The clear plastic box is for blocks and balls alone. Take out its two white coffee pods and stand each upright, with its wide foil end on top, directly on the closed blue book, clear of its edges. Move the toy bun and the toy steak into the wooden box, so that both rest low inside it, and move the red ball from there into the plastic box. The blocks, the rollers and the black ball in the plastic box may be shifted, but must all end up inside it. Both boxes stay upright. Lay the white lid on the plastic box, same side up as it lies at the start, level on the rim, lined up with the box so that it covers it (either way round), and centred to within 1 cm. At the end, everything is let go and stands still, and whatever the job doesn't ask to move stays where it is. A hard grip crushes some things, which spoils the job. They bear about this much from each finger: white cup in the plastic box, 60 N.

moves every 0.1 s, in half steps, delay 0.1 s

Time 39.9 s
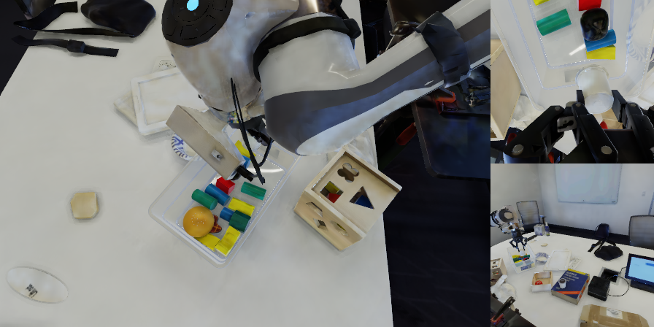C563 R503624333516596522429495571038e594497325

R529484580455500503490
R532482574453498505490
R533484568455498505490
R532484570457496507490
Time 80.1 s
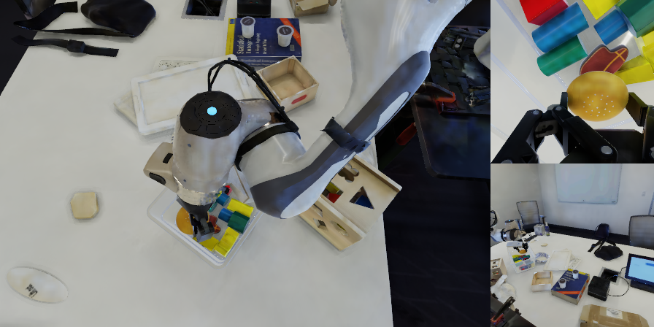C563 R469647291476597491539501408072e576526338

R566372526
R567392530503502494490
R565400529503502494490
R557426529
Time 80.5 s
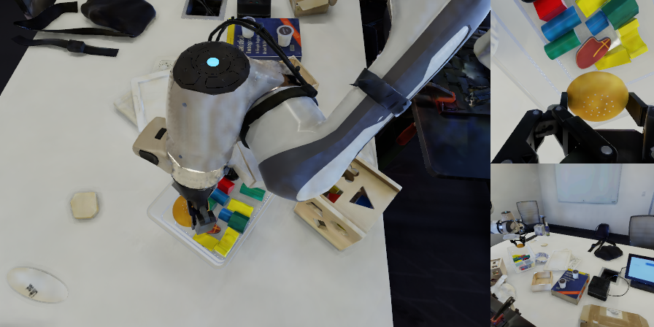C563 R472632291477597491539501408072e579511339

R551450528
R545470525
R540482523
R534484520
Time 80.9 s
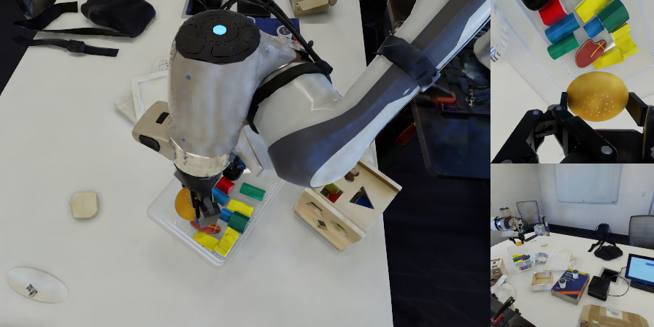C563 R475628292478597491539501408072e580504339

R530482518
R528482517
R526488517
R524502519
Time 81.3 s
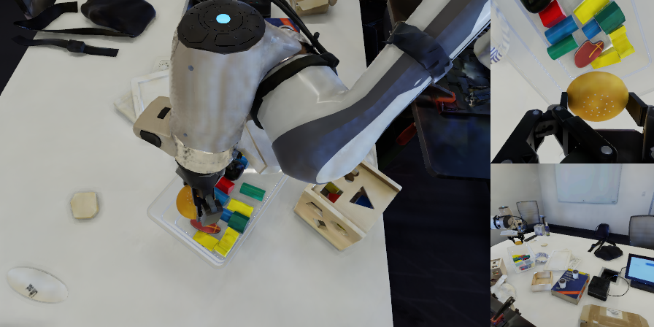C563 R476625292478597491539500408072e581502340

R520514516
R513518512
R506514505
R498508500
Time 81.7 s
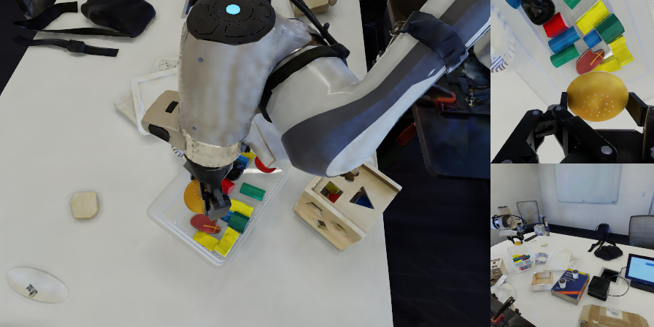C563 R479625295480598493539501408072e583499340

R492502497
R492500495
R492502495
R492502495
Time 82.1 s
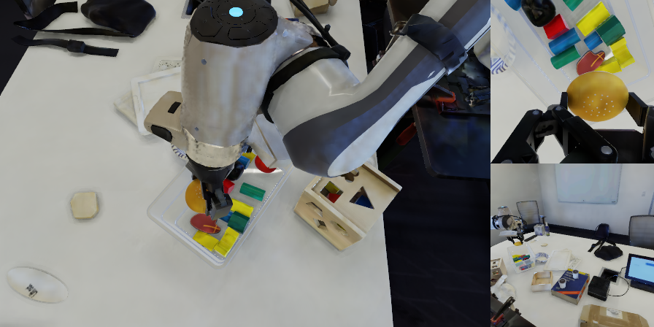C563 R479625294479598493539501408072e583499340

R494502497
R494502497
R494502497
R494502497
R494502497
R496504498
R496504500
R498504500
hold
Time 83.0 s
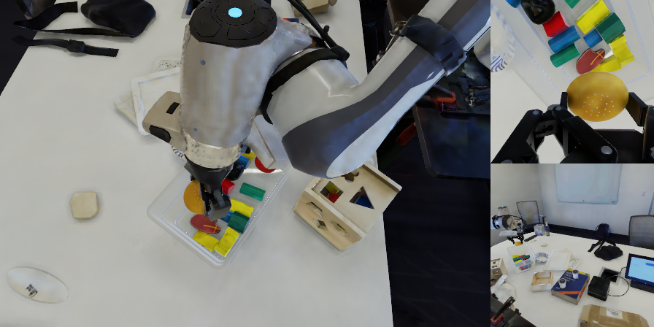C563 R479626294479597492539501408072e582500340

hold
hold
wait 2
R515498528500506500490
R528496555500510500490
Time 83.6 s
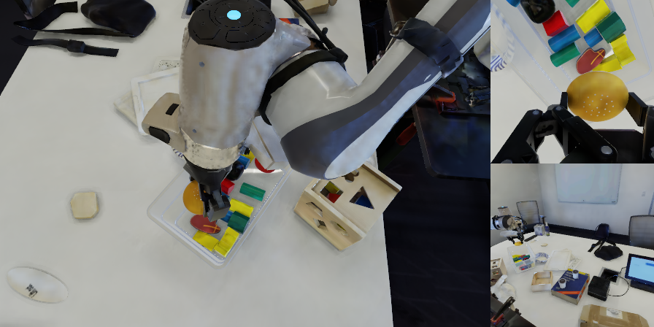C563 R478626294479597492539501408072e582500340

R541496579498514500490
R554490593498518498490
R565480598496518498490
R560474577496516498490
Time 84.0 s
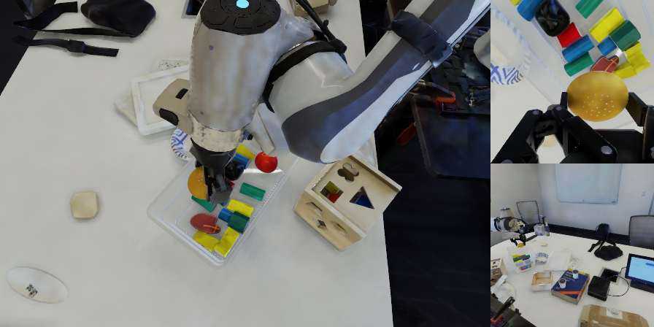C563 R480628306478597494532501405072e583497342

R566472576496514498490
R568474578496516498490
R573476587496516498490
R564478574498514498490
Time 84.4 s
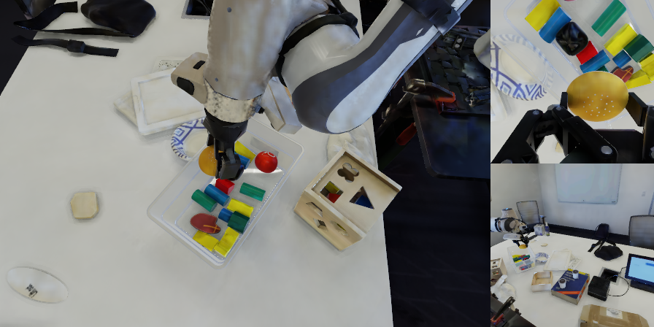C563 R486627317478597494524500403072e584491346

R566478576498514498490
R568480576498514500490
R571482584496516500490
R565482570496514500490
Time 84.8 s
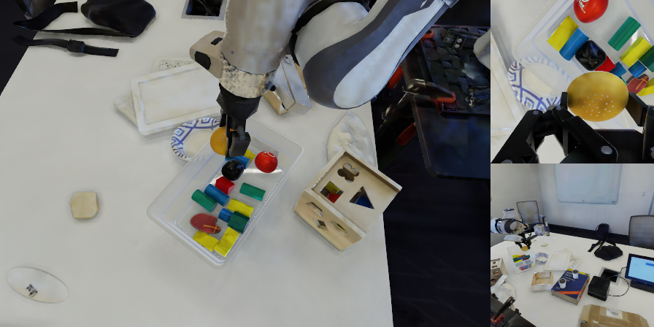C563 R491627328478598496517499401072e586486350

R564484574496514498490
R566484574496512500490
R570486578498514500490
R563486563498510500490
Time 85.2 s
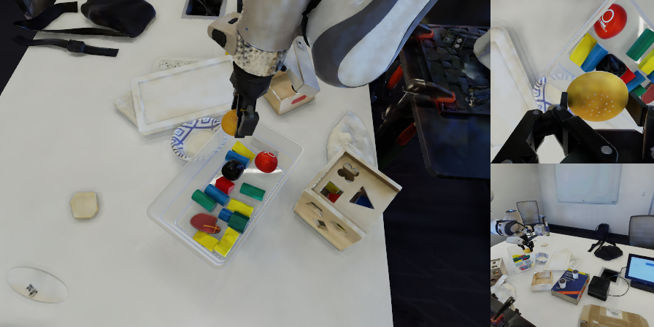C563 R495627339479598497509499400072e587483354

R563490563498510500490
R563492567498510500490
R568494578498512500490
R559492563498508500490
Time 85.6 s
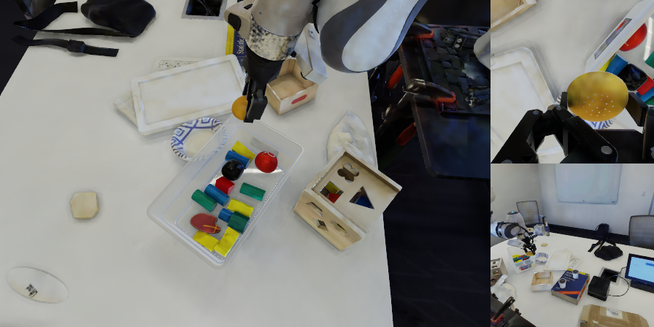C563 R502629351479598499500499400072e587480358

R561494563498508500490
R562496561496510500490
R565500568496512500490
R558498555498508502490
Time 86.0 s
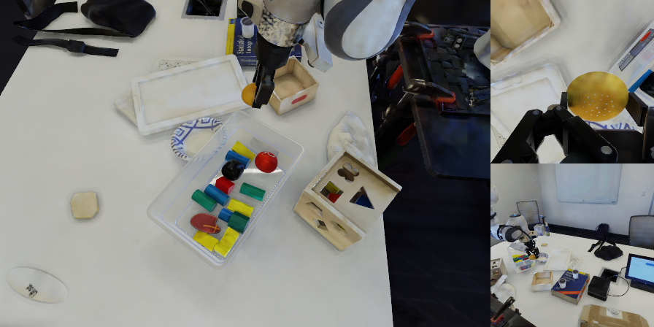C563 R507632363480598501493499400072e587480363

R558500557498508502490
R558502559498510502490
R561506565498512500490
R552502552498508500490
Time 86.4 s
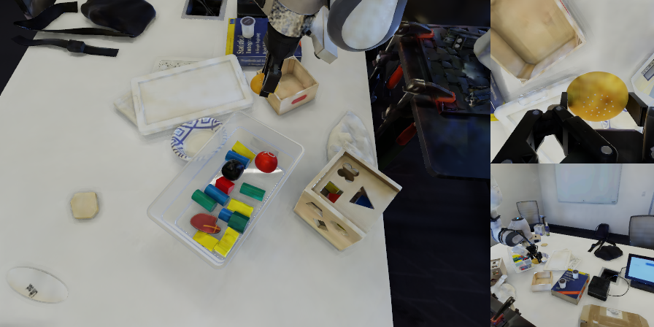C563 R512634372480598502487500401072e586480368

R552506554500508502490
R552508556500510502490
R557514565500510502490
R550514552500508502490
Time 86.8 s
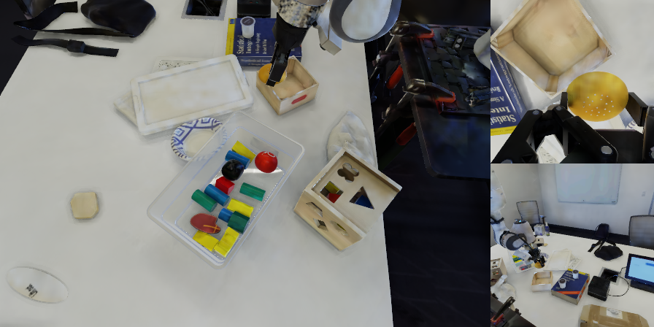C563 R518637384480598505479500402072e585480374

R545530547498508502490
R542544541498506502490
R541558543500506502490
R533546528
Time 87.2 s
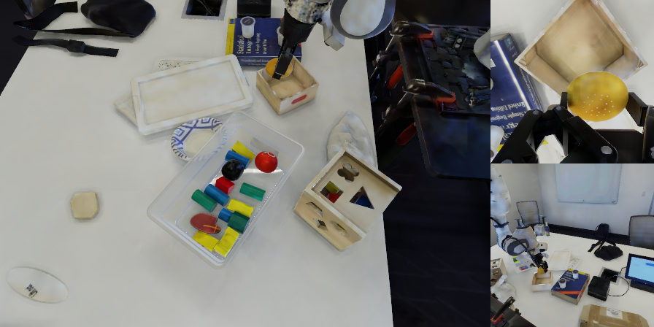C563 R523642394480598506473501404072e583484380

R521558510
R507568493
R500572486
R498574486
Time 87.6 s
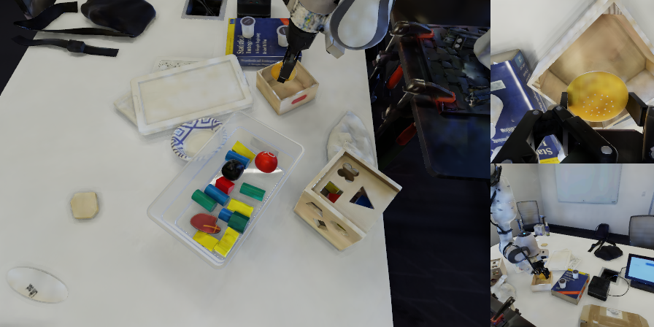C563 R526650396481598507471502404072e579490383

R495570489
R493554489498496504490
R493540491498496504490
R493520489496496504490
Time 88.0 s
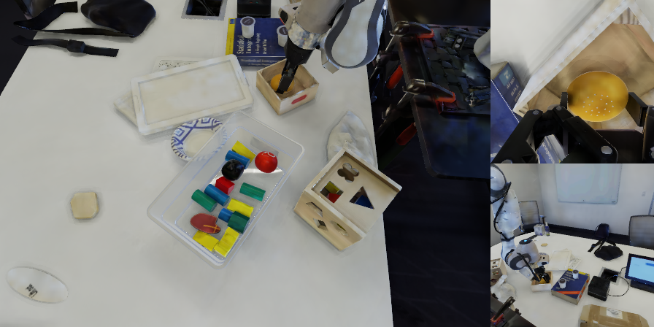C563 R527661396482598508471502404072e574499384

R493506489496496504490
R495496487496494504514
R497492488498494504508
R500492486498494504508
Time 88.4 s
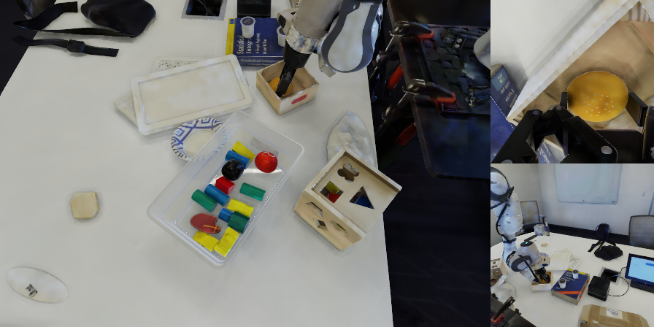C563 R526663397481598507471502404077e573502385

R500492486498494504500
R503472488
R507452495
R510414497
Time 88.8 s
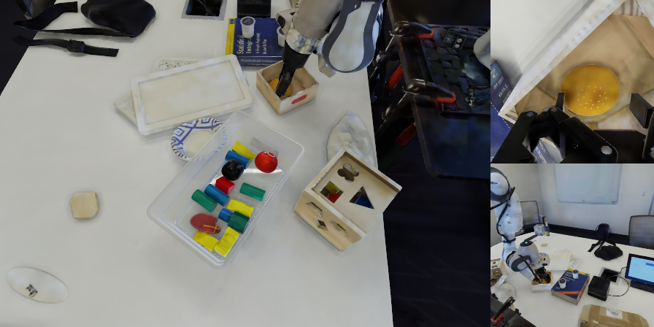C563 R525662395479598506472500404080e574501386

R512380497
R517370496
R523376493499500494500
R527410493499500492500
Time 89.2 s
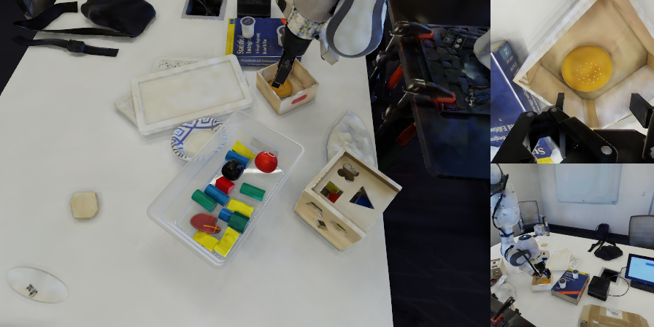C563 R522650396477597506473500404080e578492385

R531444495499502492500
R530470497501502494500
R528486499501502494500
R524492501501502494500
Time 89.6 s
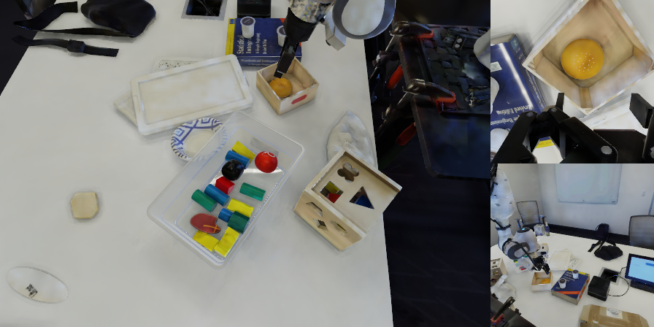C563 R523642395477597505474499404080e583484384

R520490500
R514488500
R508488499
R504490498
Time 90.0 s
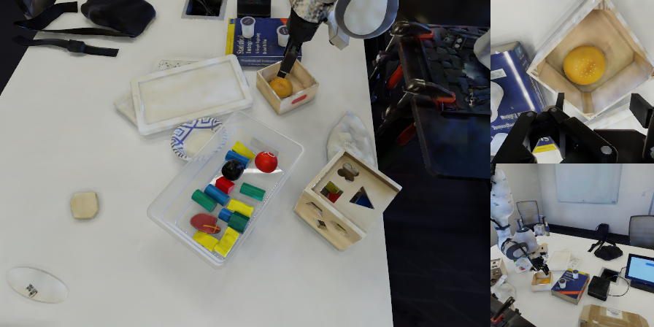C563 R526642395480598506473500404080e584483383

R502496500
hold
hold
R500504502
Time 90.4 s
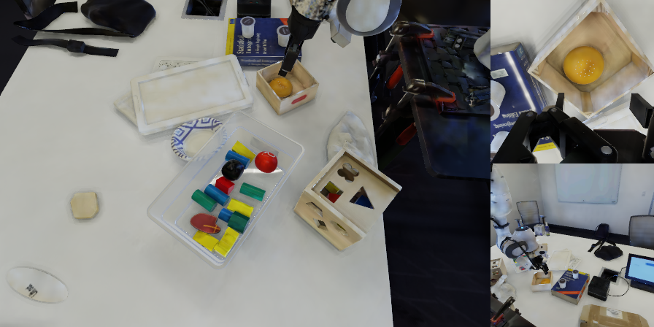C563 R526641395480598506473500404080e585481382

R498504500
R498504500
R498504500
R498504500
R498504500
R498504500
R487494474
R474484449498500500500
R462476425496500500500
R454466412494500501500
R452460410494502501500
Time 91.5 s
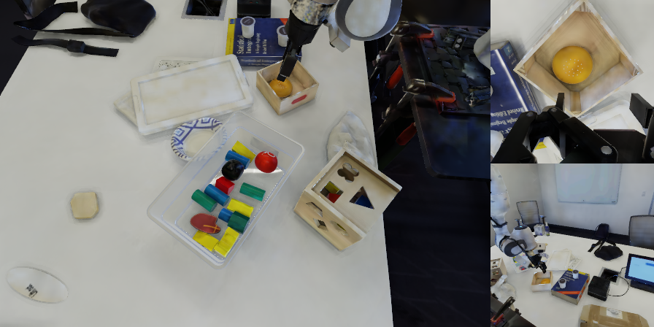C563 R524640388480598504475499403080e585481378

R463466435496504502500
R465466438496506500469
R463466435496506500469
R458464427496506500471
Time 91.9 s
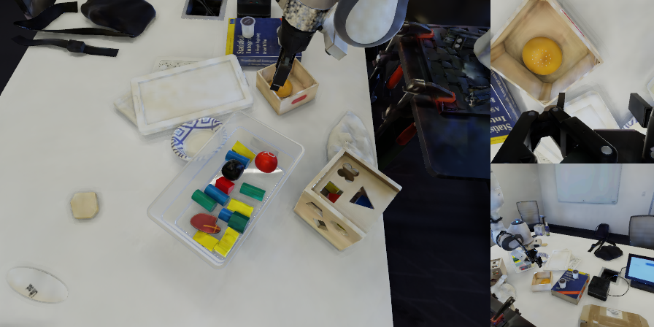C563 R518635375480598502477497403067e587479370

R463468437496506502482
R463470433496506502493
R461470431496506500500
R458468425494506499500
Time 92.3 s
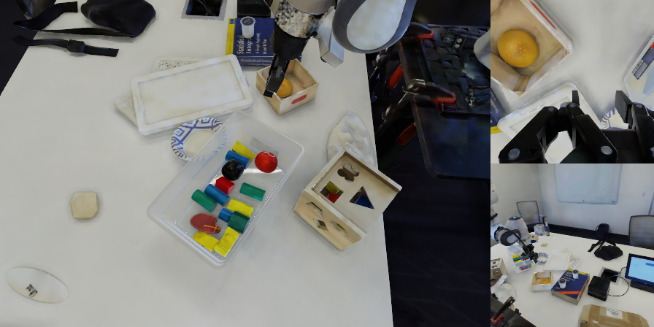C563 R513631365480598500477495403049e589477364

R463472435496506500500
R461474433496506500500
R461476431496506500500
R456476423496506500500
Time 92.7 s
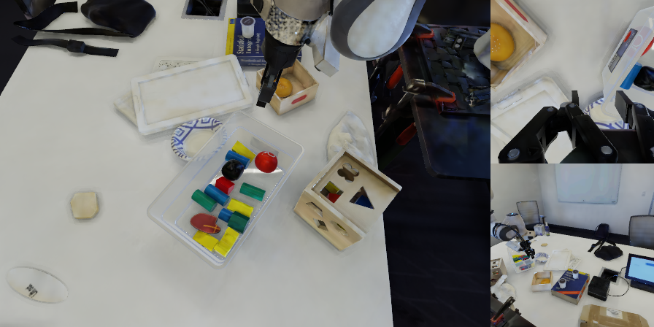C563 R508628354480598498478493403049e590477358

R461482435496506500500
R459486433498506500500
R457490431498506500500
R452492422
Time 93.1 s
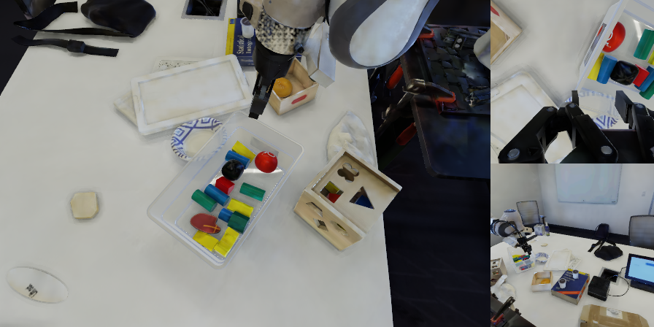C563 R504624343480598496478491403049e592477354

R457500435
R453504432500504502500
R452508430
R446508423
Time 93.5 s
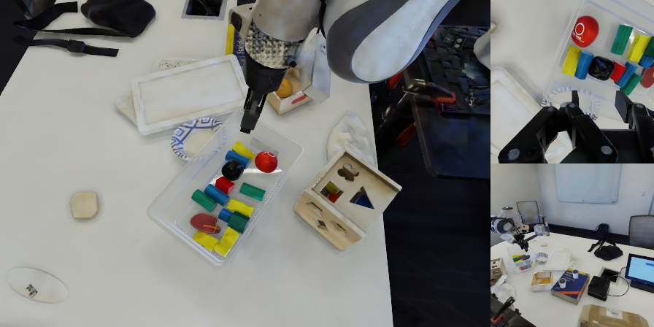C563 R499622332480598494479490403049e592479349

R453510436
R451510432
R448512430502504500500
R444512423
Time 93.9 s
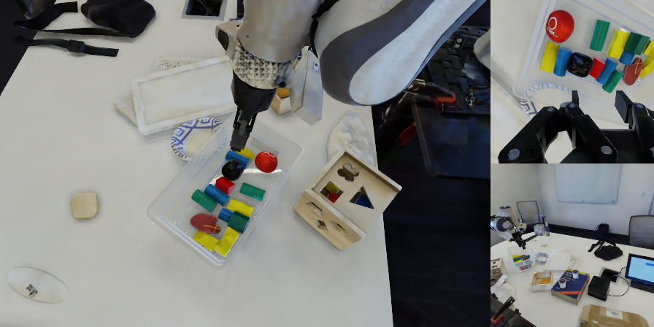C563 R495621321480598493479489403049e592482344

R449514438
R449516436
R448518430
R442518421504504502500
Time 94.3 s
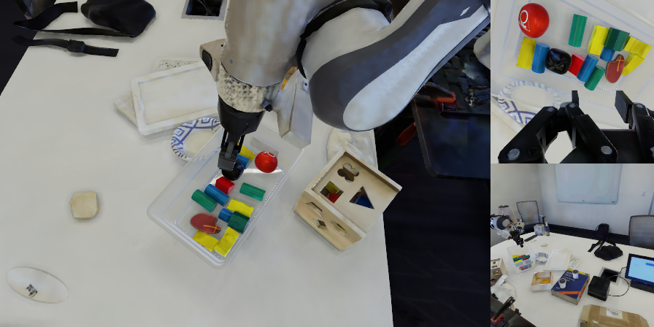C563 R490621310480598492480488403049e590487339

R449518434
R446538440
R446556446
R440572445
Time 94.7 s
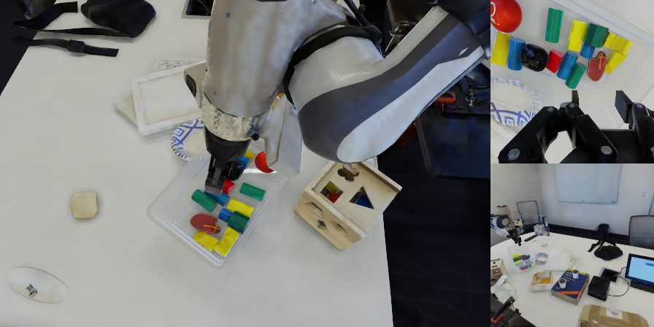C563 R485623300480598492480488403049e588494335

R448564458504504502500
R453576469
R458580481
R461580486
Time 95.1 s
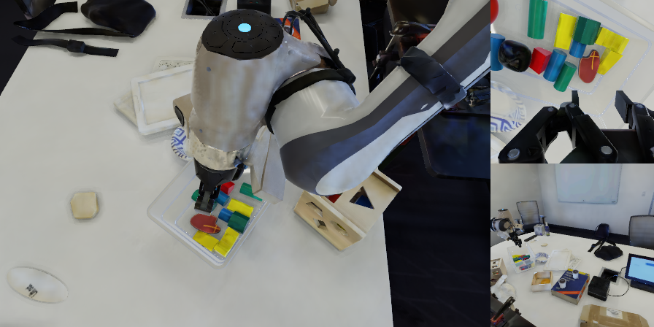C563 R480632295480598492481488403049e585504332

R463576490502506502500
R467562490500506502500
R471552491500506502500
R473542491500506502500
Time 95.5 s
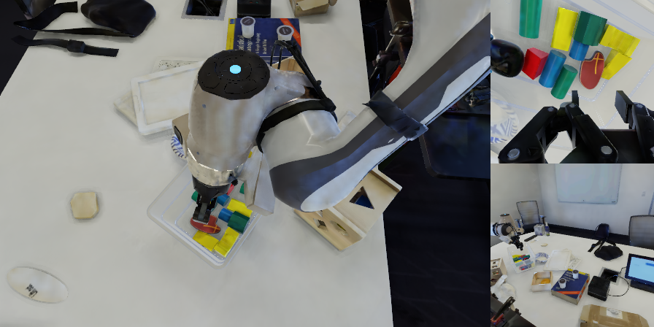C563 R478641294480598494481490402049e583512331

R475536489500506502500
R479534492498506500500
R481532492498506500500
R483532494498506500500
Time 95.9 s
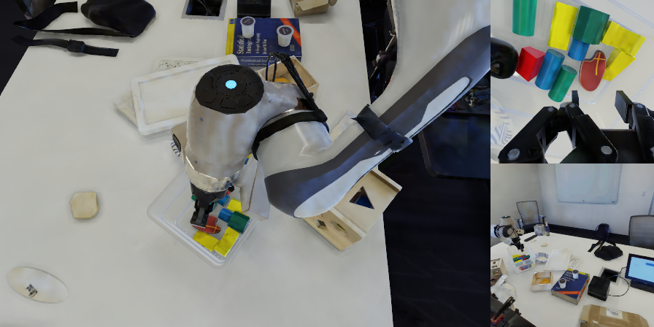C563 R477645294479598494481490402049e582517331

R483532492498506500500
R485530492498506500500
R487524490498506500500
R489518493498506500500
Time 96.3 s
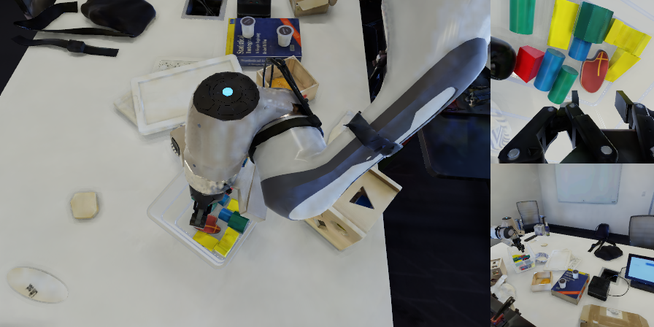C563 R476647294479598494481490402049e581519331

R489514493498506500500
R491512493498506500500
R491512493498506500500
R492512495
